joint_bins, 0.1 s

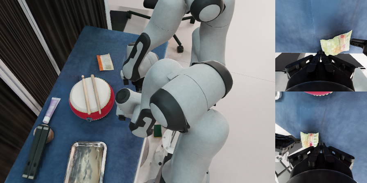R joints 23 5 1 -162 62 151 -103, 272 -84 25, -20 38 -90, 35 -83 -43, 1. L joints -2 1 -38 -165 -40 155 -54, 216 41 30, -26 -15 -95, 13 -98 12, 1. Camera 126 499 1139, 13 -48 -86, -96 -27 0

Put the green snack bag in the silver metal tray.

128 124 127 128 123 126 133 0 129 123 129 128 128 123 128 0
